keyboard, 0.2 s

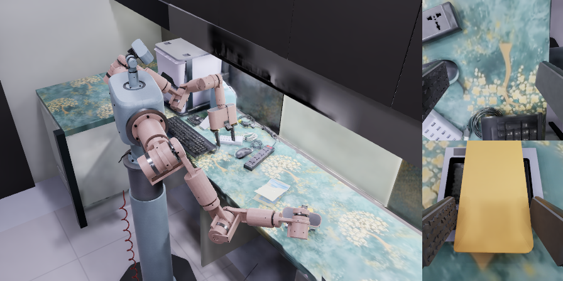R 393 1251 1205, 22 77 60, 94 -1 -34, 68. L 76 1139 1658, 13 97 -21, -85 0 -52, 81. Camera 1292, 0 56 83, 100 0 0

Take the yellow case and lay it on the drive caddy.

R> f5 x9
